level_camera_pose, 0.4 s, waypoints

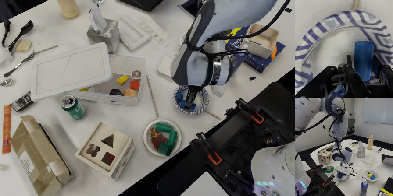R 176 806 387, -7 97 -24, -38 -25 -89, 37. Camera 830, 0 89 46, 100 0 0
R544701347493597476462475411037

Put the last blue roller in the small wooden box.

R544702347493597476462475411000
